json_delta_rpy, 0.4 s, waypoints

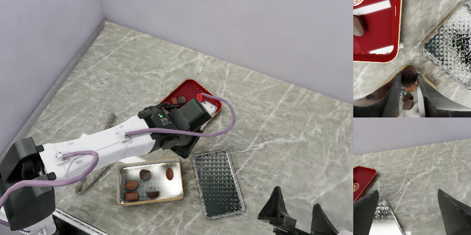R 308 -219 232, 100 5 0, 5 -98 -18, 89. L 358 63 85, 33 -17 -93, -23 -97 10, 25. Camera 167 -7 773, 36 17 -92, 41 -91 -1

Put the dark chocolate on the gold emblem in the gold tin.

{"right": {"position": {"x": 0.0, "y": 0.0, "z": 0.1}, "rotation": {"roll": 0.0, "pitch": -0.1, "yaw": 0.0}}, "left": {"position": {"x": -69.6, "y": -19.1, "z": 28.0}, "rotation": {"roll": -13.5, "pitch": 0.8, "yaw": 34.6}, "grip": 0.15}}
